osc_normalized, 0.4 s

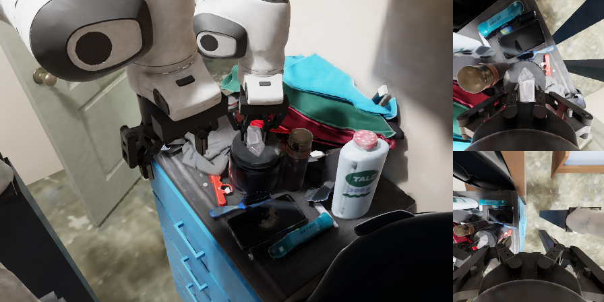R 326 -226 306, -1 -1 -100, -100 0 1, 85. L 569 -128 149, -1 0 -100, -86 51 1, 33. Camera 172 -588 744, 39 56 -73, 82 -57 0

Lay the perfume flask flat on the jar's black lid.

[0.000, 0.000, 0.000, 0.000, 0.000, 0.000, -1.00, 0.002, -0.012, -0.033, -0.011, 0.006, -0.016, 1.00]
